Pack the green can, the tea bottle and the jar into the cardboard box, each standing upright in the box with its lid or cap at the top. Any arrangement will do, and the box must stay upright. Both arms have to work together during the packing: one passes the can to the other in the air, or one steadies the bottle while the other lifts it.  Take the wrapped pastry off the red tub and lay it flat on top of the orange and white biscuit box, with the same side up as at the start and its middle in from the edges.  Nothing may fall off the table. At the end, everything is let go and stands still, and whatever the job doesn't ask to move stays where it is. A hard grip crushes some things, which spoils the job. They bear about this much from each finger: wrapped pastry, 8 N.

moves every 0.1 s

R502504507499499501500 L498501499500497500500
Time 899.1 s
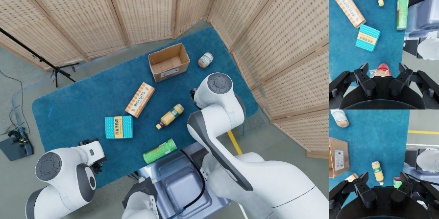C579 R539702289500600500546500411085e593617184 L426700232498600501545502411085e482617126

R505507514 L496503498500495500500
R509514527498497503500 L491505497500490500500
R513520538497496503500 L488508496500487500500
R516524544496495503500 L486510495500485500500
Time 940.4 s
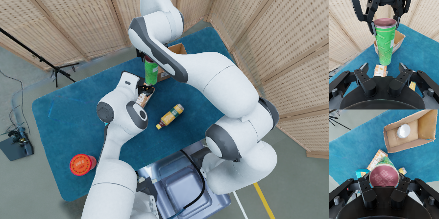C579 R485692344493597478599509508064e555624259 L474698319524577560593501462085e467611178

R514486534514508495490 L494484475
R511490531513507495490 L496491482
R508494527511506496490 L498496487
R506497524510505497490 L499498490
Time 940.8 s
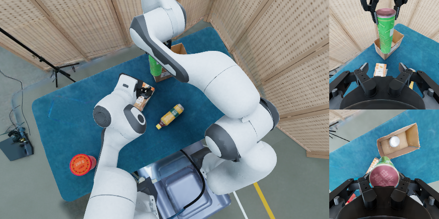C579 R489689352497599489600503503064e555624259 L473696316524577560593501463085e469610173

R504499522509505498490 L499499492
R503500520508504499490 L499498492
R502500517507503499490 L499498493
R501500516506503499490 L499497494
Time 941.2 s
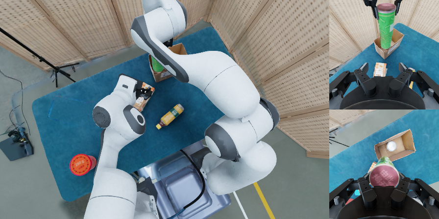C579 R491688356499600493600501500064e555624259 L472696315524577559593500463085e469610172

R500500516506503499490 L500497495
R500501517506503499490 L501498497
R499501516506502499490 L502500499
R498501514505502500490
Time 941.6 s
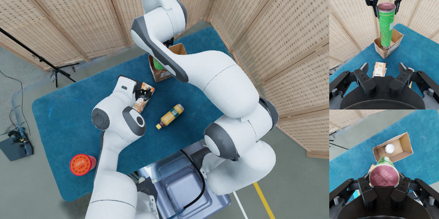C579 R492689359501600496600499498064e555624259 L472695314524577559593499463085e470610170

R497500511504501501490
R497500509504501501490
R497500509504501501490 L499500502
R497500508504501501490 L499500502
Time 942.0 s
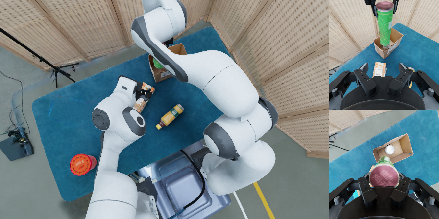C579 R492688360500600498600500498064e555624259 L472695314524577559593500463085e470610170

R498500506
R499501503
hold
hold
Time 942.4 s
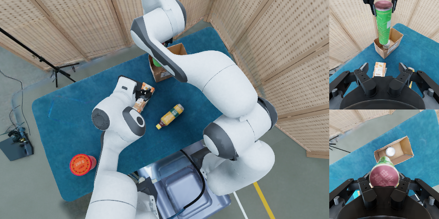C579 R491688361500600500600500497064e554624259 L472695314524577559593500463085e470610170

hold
R501501499
R501501498
hold
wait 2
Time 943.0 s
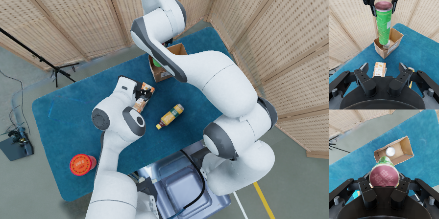C579 R491689361500600500600500497064e554625259 L472695314524577559593500463085e470610170

R501499499
R501498499
R501498499
R501498499
R501498499
R501498499
R501498499
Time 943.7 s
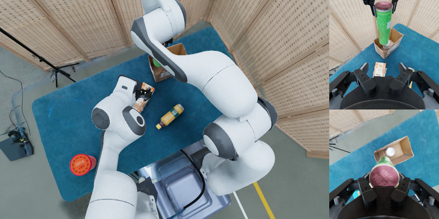C579 R491689361500600500600500497064e554624259 L472695314524577559593500463085e469610171

hold
hold
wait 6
R500504499
R500508499
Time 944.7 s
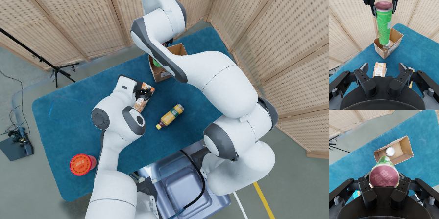C579 R492689361500600500600500497064e555624259 L472695314524577559593500463085e469610171

R500517499
R499526500
R499534500
R499539500
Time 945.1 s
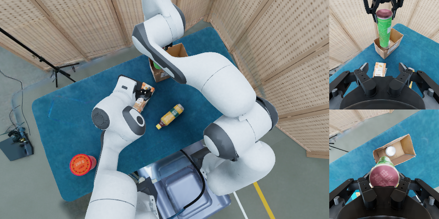C579 R491696360500600500600500497064e555624259 L472695314524577559593500463085e469610171

R500541500
R500542501
R499543502
R498544503
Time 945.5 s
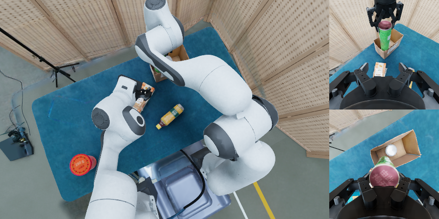C579 R492706360500600500600500497064e555624259 L472695314524577559593500463085e469610171

R498544505
R497543505
R497532506
R497529506
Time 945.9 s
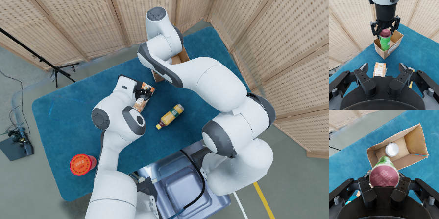C579 R492719359501600499600499497064e554626261 L472695314524577559593500463085e469610171

R496525506
R496523507
R496520507
R496519507
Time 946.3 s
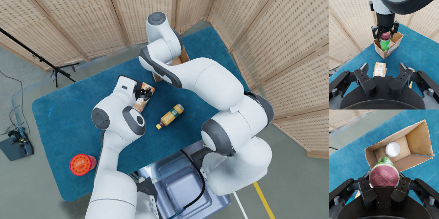C579 R492724359500600499600500497064e553627262 L472695314524577559593500463085e469610171

R496517507
R496516507
R496515506
R496514506
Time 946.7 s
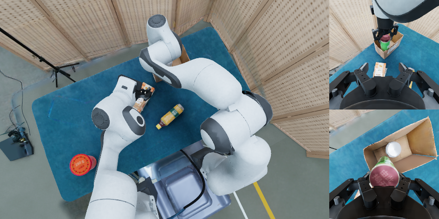C579 R492728359500600500600500497064e553627263 L472695314524577559593500463085e469610171

R496513507
R496512507
R496510507
R496508507
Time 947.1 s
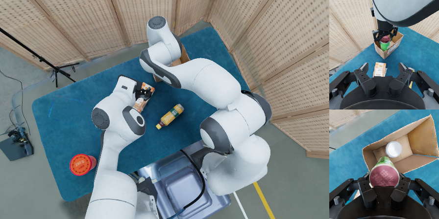C579 R492730359500600499600500497064e553628263 L472695314524577559593500463085e469610171

R496507507501500501521
R496506507501500501521
R497505506501500501521
R498504504500500500513
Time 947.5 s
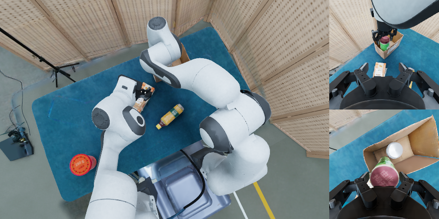C579 R492731360500600501600500497083e553628264 L472695314524577559593500463085e469610171

R499503503
R499502503
R499501502
hold
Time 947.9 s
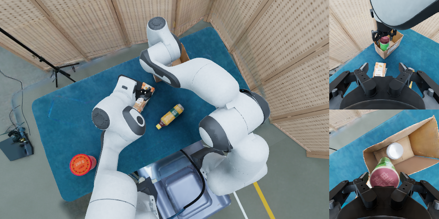C579 R491731361500600501600500497085e552629264 L472695314524577559593500463085e469610171

hold
hold
hold
hold
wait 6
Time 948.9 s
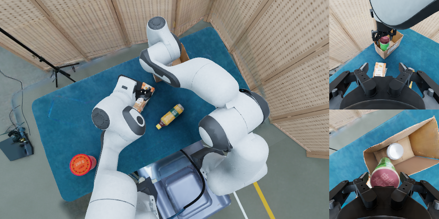C579 R491731361500600501600500497085e552629265 L472695314524577559593500463085e469610171

hold
hold
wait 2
R500492500 L494500494
R500484500 L488500489
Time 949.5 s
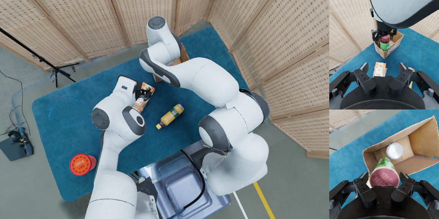C579 R491731361500600500600500497085e552629264 L472696314524577559593500463085e469610170

R500472499 L478500479
R500463497 L471498471
R500458494501501501500 L469496465
R499462485500503501483 L469494461
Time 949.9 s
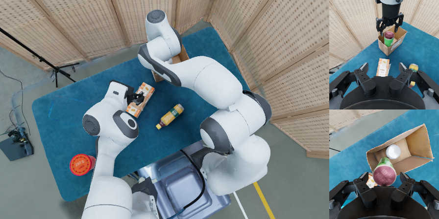C579 R492722361500600501600500497083e553627263 L462697308522577560593501464085e469609167

R499469476500504501483 L469493459
R499476470499505501487 L469493458
R500485472499504501500 L478494466
R501493462499507501500 L478494466
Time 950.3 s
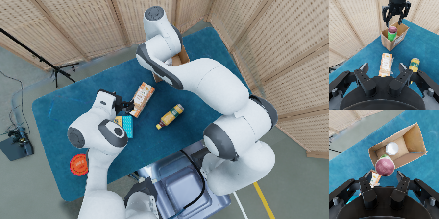C579 R491714357501600501600499492068e555624258 L452697299522577559593501464085e470609159

R502499452499509501500 L477495466
R501503443499510502500 L473495464
R500507440500511502500 L476495468
R500511440502512503500 L482495473
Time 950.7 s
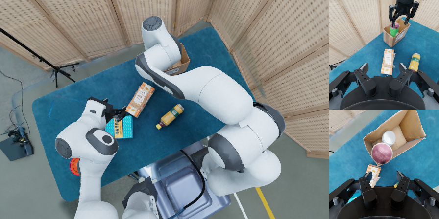C579 R491715346503600499599497484068e556620252 L445697292522577559593501464085e471609154

R502514443502512503500 L489495478
R503519444502512504500 L496495485
R503522446502512504500 L500495489
R503524448502513504500 L503495493
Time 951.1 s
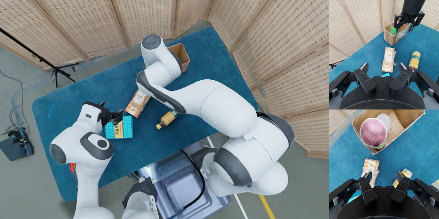C579 R491720332503600499596497473068e558616244 L441696288522577559593501464085e472609151

R503518461502510504500 L503495494
R503518461502509504500 L503496494
R502519460502510504500 L503496494
R502522455502512504500 L502496495
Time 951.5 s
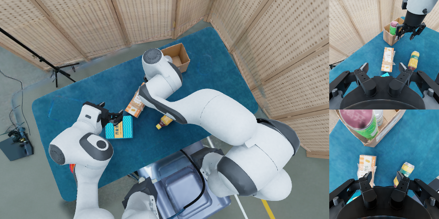C579 R491727320503600498593497462068e560614239 L442696287524577559593500463085e472609150

R501516463502509503500 L501497497
R502517462502509503500 L501498499
R502518461502510504500
R502521456502512504500 L502501501
